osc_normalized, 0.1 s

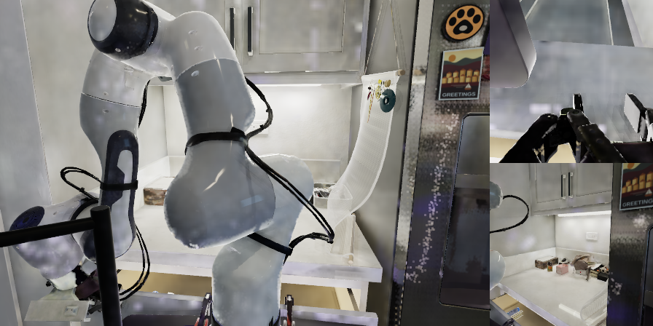R 235 355 -104, 44 -16 -88, 14 98 -11, 47. Camera -408 3 414, 98 0 -21, 0 -100 0

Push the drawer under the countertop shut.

[0.026, -0.006, -0.003, 0.000, 0.000, 0.000, -0.08]
